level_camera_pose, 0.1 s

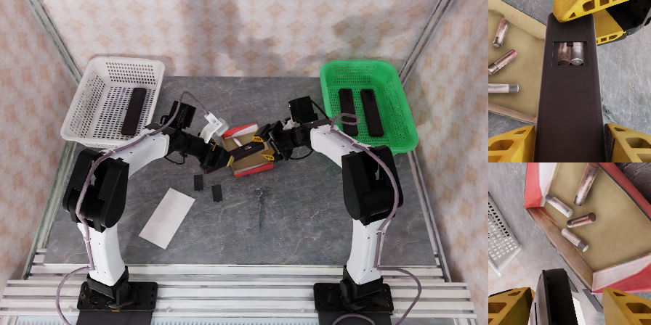R 50 895 559, -71 67 20, 52 70 -49, 45. L -45 878 513, 79 61 6, 46 -52 -72, 47. Camera 981, 0 87 49, 100 0 0
R512724390429567520552570451045 L489719378579561506546448428047

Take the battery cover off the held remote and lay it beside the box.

R518729387434573517556563446045 L489718379580560507545449427001
